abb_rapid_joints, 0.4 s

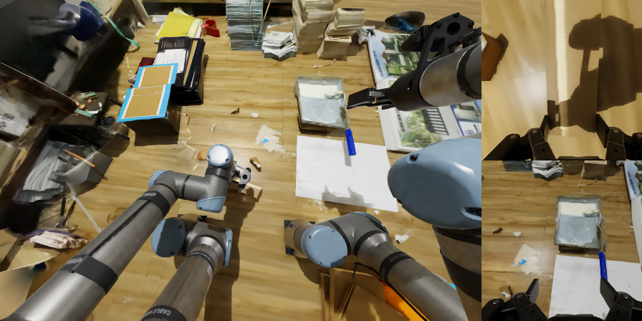R joints -72 -54 -112 -78 80 16, 375 -314 419, 47 -2 -88, -1 -100 2, 88. L joints -98 -71 -150 -49 90 100, 235 82 49, 0 0 -100, -95 31 0, 66. Camera 74 3 758, 35 4 -94, 5 -100 -2
T_ROB_R: MoveAbsJ [-72.0,-53.7,-112.2,-77.7,80.4,15.5], vmax, fine, tool0;
T_ROB_R: g_MoveTo 87.6;
T_ROB_L: MoveAbsJ [-97.9,-70.7,-150.1,-49.1,90.3,99.9], vmax, fine, tool0;
T_ROB_L: g_MoveTo 65.6;

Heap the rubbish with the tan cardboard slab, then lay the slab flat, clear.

T_ROB_L: MoveAbsJ [-97.9,-66.7,-147.6,-55.5,90.3,100.0], vmax, fine, tool0;
T_ROB_L: g_MoveTo 56.2;
